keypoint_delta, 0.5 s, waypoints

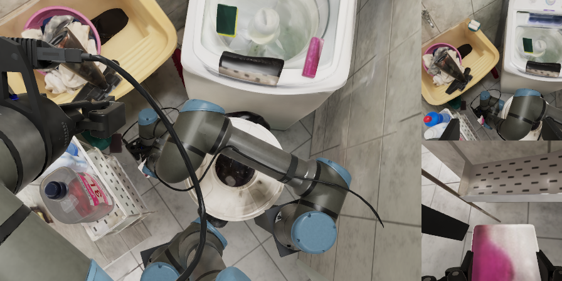R -283 1525 132, -14 81 -56, -65 35 67, 66. L -178 440 125, 1 87 49, 100 0 -4, 87. Camera 1970, 0 99 16, 100 0 0

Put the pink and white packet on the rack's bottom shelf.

R407577434374505553430446510 L500500500500500500500500500
